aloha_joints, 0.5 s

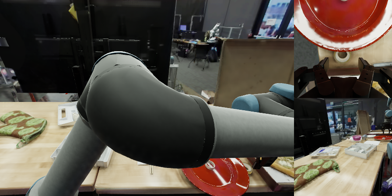R joints -235 -57 72 -104 -90 -164, 516 -503 61, 0 0 -100, 95 32 0, 60. Camera 15 -242 518, 83 29 -47, 34 -94 3
[-4.102, -1.000, 1.254, -1.821, -1.569, -2.859, 0.70]

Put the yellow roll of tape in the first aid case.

[-4.105, -0.987, 1.289, -1.868, -1.569, -2.851, 0.71]
